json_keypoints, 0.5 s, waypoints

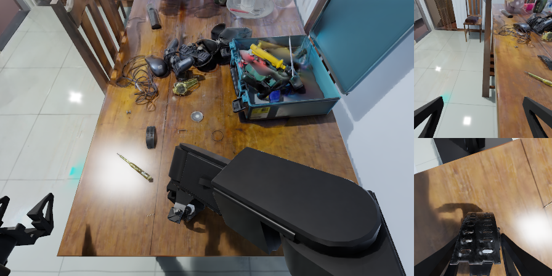R 542 -133 20, -41 14 -90, 36 93 -2, 48. L 557 230 115, 94 1 -35, 2 -100 1, 99. Base. Camera 421 -180 611, 49 -2 -87, -5 -100 0
{"right": {"points": [591.1, -149.3, 128.7, 530.1, -164.5, 20.9, 554.5, -100.9, 19.7]}, "left": {"points": [444.3, 228.7, 157.7, 557.7, 170.4, 116.2, 555.6, 289.8, 114.7]}, "base": [0.0, 0.0, 0.000]}

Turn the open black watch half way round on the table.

{"right": {"points": [585.4, -163.0, 142.1, 537.6, -143.0, 33.1, 553.8, -122.8, 32.8]}, "left": {"points": [444.3, 228.6, 157.9, 557.7, 170.4, 116.5, 555.6, 289.8, 115.0]}, "base": [-0.2, -0.5, 0.000]}
